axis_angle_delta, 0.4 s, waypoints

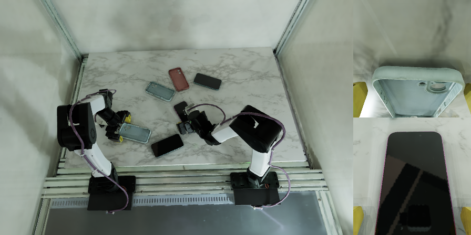R 305 -39 14, 68 35 -65, 45 -89 0, 93. L 258 276 15, -10 -30 -95, 96 -27 -2, 93. Camera -179 12 985, 46 1 -89, -2 -100 -2

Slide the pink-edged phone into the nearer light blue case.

right position: 0.0 -0.1 -0.2; rotation: -0.17 0.89 -0.43 0.1
left position: 0.1 0.0 -0.1; rotation: 0.08 -1.00 0.00 0.4
